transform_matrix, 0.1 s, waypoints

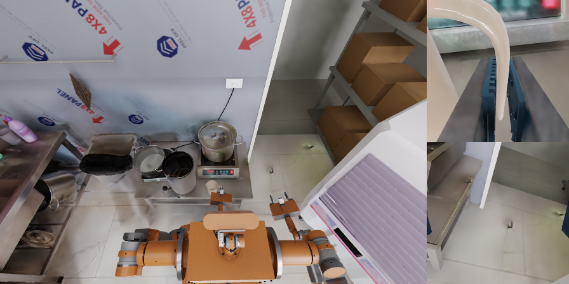R 380 -385 290, 92 1 -39, 13 -95 28, 88. L 520 -10 101, 91 -7 -42, -10 -99 -6, 7. Camera -100 41 1488, 62 1 -78, 0 -100 -1
right matrix: 0.366 0.125 0.922 0.380 0.303 -0.953 0.010 -0.385 0.880 0.275 -0.387 0.290; gripper: 0.088
left matrix: 0.412 -0.103 0.905 0.520 -0.097 -0.993 -0.069 -0.010 0.906 -0.059 -0.419 0.101; gripper: 0.007

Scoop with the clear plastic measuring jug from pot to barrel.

right matrix: 0.368 0.126 0.921 0.380 0.303 -0.953 0.010 -0.383 0.879 0.275 -0.389 0.288
left matrix: 0.412 -0.103 0.905 0.519 -0.099 -0.993 -0.068 -0.010 0.906 -0.061 -0.419 0.100; gripper: 0.000
